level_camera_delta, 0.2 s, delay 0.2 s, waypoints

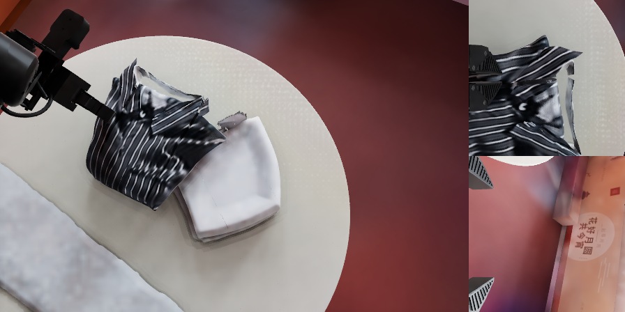R 444 781 138, 6 60 80, 100 1 -8, 108. L -249 845 425, 28 95 10, 78 -17 -60, 10. Camera 957, 0 93 37, 100 0 0

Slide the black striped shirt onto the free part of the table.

L455507508503479501490
